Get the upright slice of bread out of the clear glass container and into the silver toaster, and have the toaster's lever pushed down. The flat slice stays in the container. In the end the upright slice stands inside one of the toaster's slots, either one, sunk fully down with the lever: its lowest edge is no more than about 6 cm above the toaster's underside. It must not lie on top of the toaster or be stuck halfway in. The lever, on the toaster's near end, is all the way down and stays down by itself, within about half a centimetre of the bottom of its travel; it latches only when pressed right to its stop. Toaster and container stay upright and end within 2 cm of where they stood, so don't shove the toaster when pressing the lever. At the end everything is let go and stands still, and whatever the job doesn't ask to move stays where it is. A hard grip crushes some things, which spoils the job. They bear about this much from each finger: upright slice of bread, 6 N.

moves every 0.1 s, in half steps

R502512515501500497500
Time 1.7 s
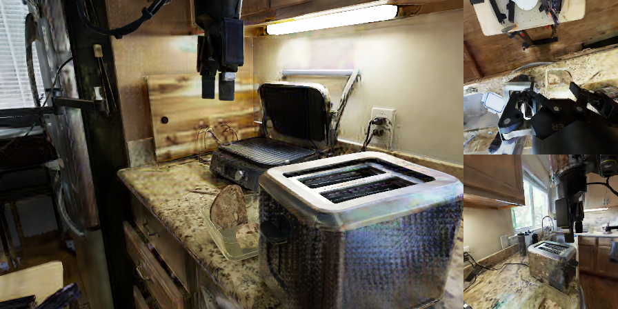C517 R494516364494599490465507593088e404425298

R501524531
R505540554501500493500
R505554571500502488500
R503546560500502491500
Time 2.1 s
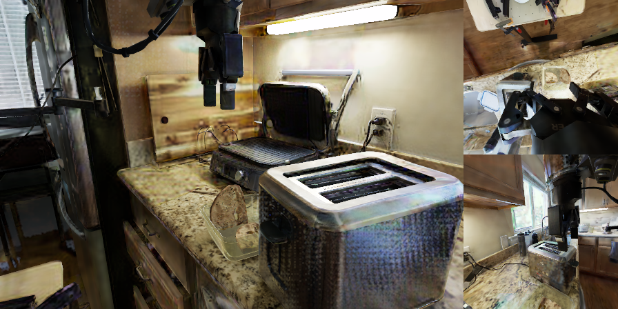C517 R494521371497600491464507593088e407425300

R505550559499502489500
R511550560499502487500
R512552562499502487500
R512558567499500487500
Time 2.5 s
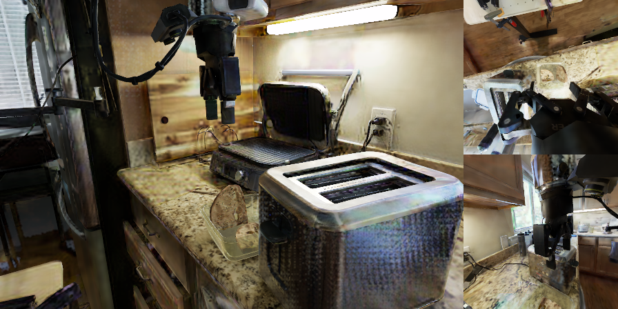C517 R494528380502600491465509593088e412425305

R511564569499500487500
R513564568499502487500
R513568568499502487500
R514568566500502488500
